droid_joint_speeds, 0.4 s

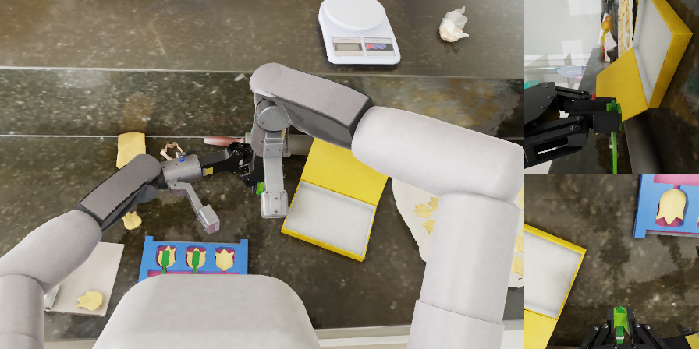R joints 118 16 -130 -75 16 -44 62, 473 -82 94, 3 0 -100, 0 100 0, 14. L joints -59 18 80 -47 40 -40 25, 573 -86 86, 31 -95 0, 0 0 -100, 2. Camera -7 11 846, 56 -11 -82, -6 -99 9

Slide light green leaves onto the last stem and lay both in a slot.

[-0.05, -0.05, 0.00, 0.14, 0.01, -0.07, 0.01, 1.00, 0.00, 0.00, 0.00, 0.00, 0.00, 0.00, 0.00, 1.00]
